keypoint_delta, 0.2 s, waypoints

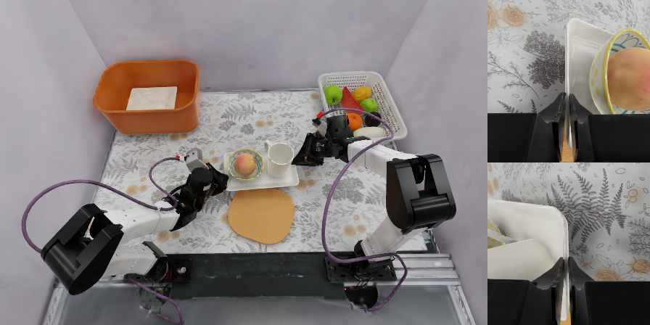R 163 779 475, -61 69 39, 77 64 6, 4. L -86 776 414, 27 46 85, 81 -59 6, 5. Camera 852, -2 86 52, 100 2 0

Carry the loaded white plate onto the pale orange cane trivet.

R499497467505504501498498502 L501500464491506500498500500
